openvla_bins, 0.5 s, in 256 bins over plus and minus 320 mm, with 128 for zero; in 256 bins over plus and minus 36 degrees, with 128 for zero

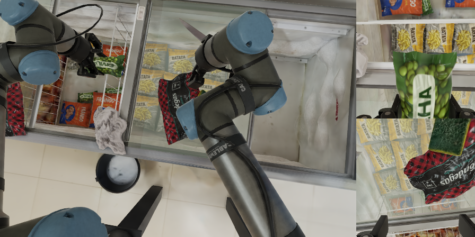R 49 -162 678, -26 0 96, -29 95 -8, 88. L -266 -187 748, 24 15 96, 14 -98 12, 57. Camera 1343, -6 -10 -99

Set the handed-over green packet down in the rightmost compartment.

111 142 115 127 125 104 255 180 146 120 127 150 126 46
